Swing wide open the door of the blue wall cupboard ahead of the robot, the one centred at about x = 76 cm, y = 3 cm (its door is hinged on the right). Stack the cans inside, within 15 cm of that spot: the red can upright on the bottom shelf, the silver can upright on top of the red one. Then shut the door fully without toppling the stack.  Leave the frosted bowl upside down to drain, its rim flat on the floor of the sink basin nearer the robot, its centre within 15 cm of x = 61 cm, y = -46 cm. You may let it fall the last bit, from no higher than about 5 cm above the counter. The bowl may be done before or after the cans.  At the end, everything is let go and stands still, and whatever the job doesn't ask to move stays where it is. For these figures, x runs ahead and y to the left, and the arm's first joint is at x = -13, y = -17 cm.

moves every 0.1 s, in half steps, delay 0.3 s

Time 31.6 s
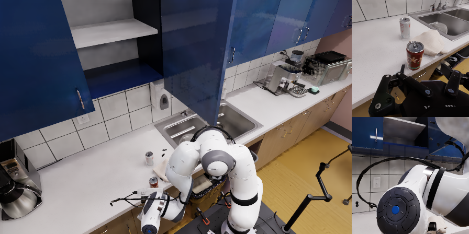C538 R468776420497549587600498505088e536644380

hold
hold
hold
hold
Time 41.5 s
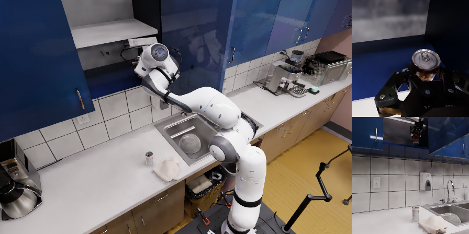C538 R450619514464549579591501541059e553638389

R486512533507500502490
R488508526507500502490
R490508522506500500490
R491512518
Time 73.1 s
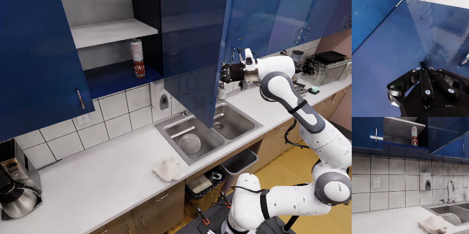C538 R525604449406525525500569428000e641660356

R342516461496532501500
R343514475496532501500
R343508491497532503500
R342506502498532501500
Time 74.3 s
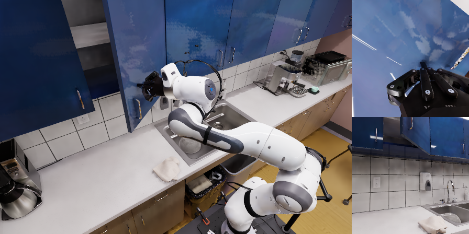C538 R454609444423528558473568432000e591635346

R377472577502512506500
R396470569501508507500
R422470553500506506500
R438470539
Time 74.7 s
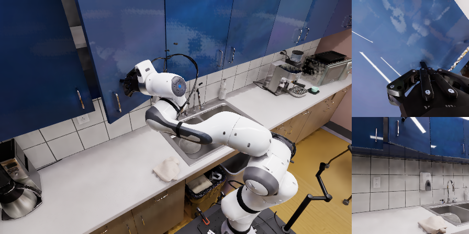C538 R434610456428528564469569435000e573632358

R454472523
R463474512501504502500
R470478505
R473482502
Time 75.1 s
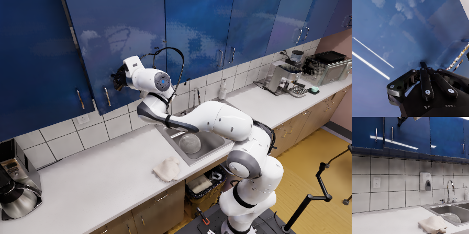C538 R424609467429527565466568435000e565632372

R477484498
R480484498502504499500
R482486494
R482486494
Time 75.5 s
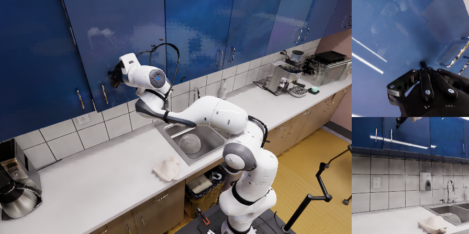C538 R421608471430526566464567435000e562634380

R482488491
R481488490
R481488490
R479488494
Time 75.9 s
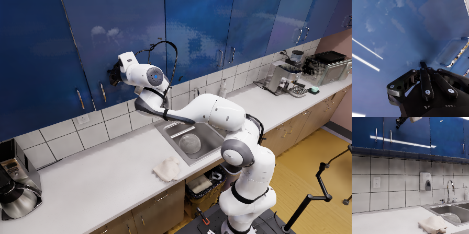C538 R419608473430527566464567435000e561634383

R479490500
R475492505
R472492510
R500500500500500500500
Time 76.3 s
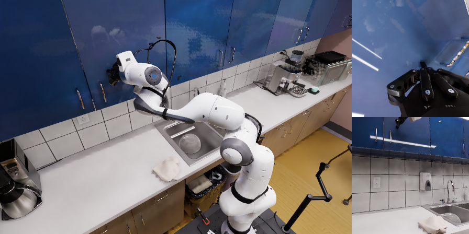C538 R419608473431527567464568436000e560635384

hold
R502500499
hold
hold
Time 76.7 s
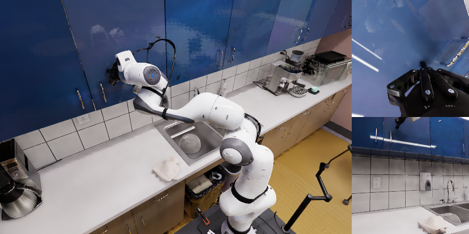C538 R419607473432528568464567435000e560635385

R512500487
R525500477
R545500457504500499540
R562500437506502498540
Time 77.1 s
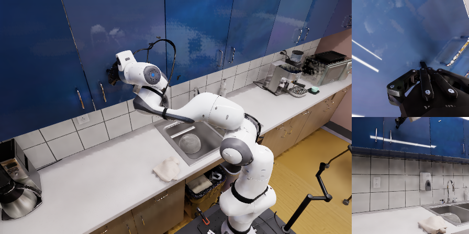C538 R419607473432528567463566435000e561635384

R572500418509504495540
R580502409510506494540
R575504418510506494540
R569506429509506495540
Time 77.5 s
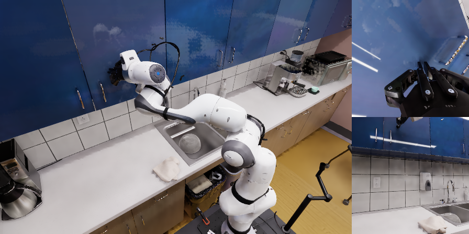C538 R423607470429529564464564432020e563633377

R551506449507506496540
R534506463507504496540
R521506472507502496534
R513504476506500498525
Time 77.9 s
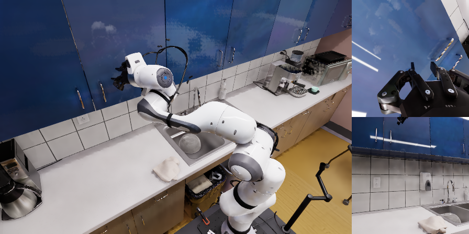C538 R430607462431529566464565433054e567632366

R511502475506500498517
R509500474506500498509
R508498475
R507498481
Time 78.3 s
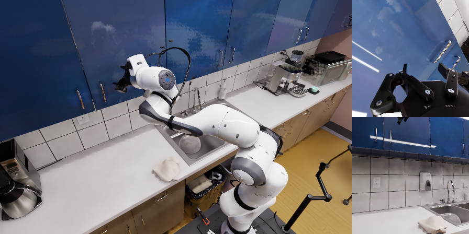C538 R432608462432529567463566434088e568632362

R507500489
hold
hold
R497500505
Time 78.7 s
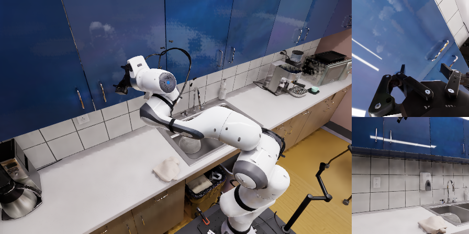C538 R433607458432528568464568436088e569632359

R495500504
R494498502
R493498501
R493498501
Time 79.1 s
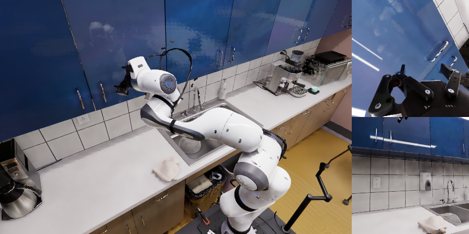C538 R434608458432528568464568436088e569632358

R493498501
R493498501
R493496501
R494496500
R496496498
R496496498
hold
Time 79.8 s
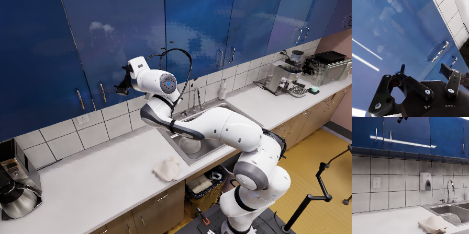C538 R434608459432528568464568436088e569632359

hold
hold
hold
hold
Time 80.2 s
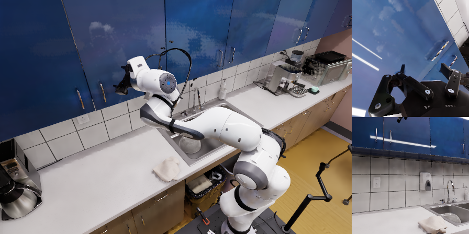C538 R433607458432528567464567436088e569632359

hold
hold
hold
hold
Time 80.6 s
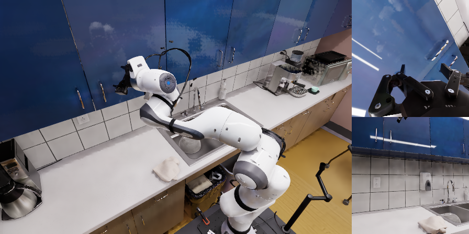C538 R433607458432528567464567436088e569632359

hold
hold
hold
hold
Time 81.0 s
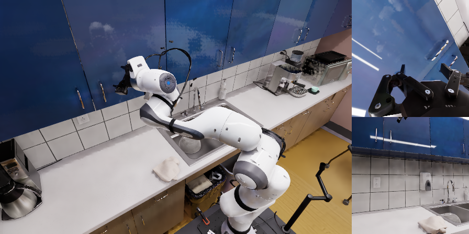C538 R433607458432528567464567436088e569632359

hold
hold
hold
hold
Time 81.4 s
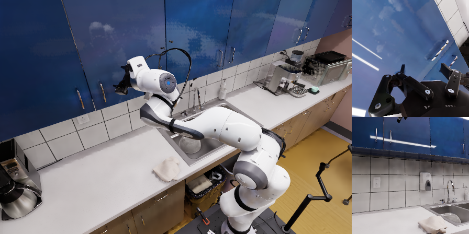C538 R433607458432528567464567436088e569632359

done
